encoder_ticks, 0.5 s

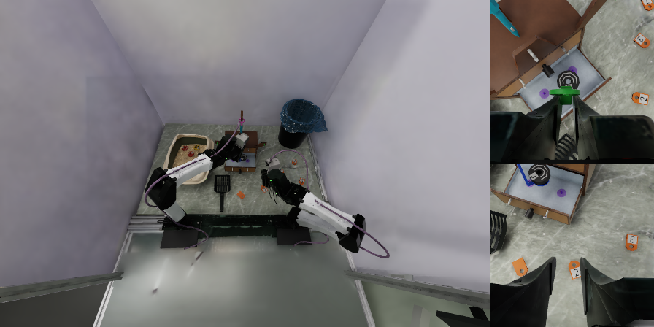R joints 50 46 35 -23 27 17, 219 -150 170, 82 27 -51, 31 -95 0, 35. L joints -43 95 72 -11 -1 0, 352 -12 187, 63 -55 -55, -66 -75 0, 13. Camera -164 2 957, 50 -5 -86, -2 -100 4
2617,2571,2441,1791,2357,2245,35,1562,3128,2866,1927,2032,2052,13

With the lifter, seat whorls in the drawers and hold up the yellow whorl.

2617,2571,2441,1791,2357,2245,35,1560,3201,2811,2121,2050,2061,0
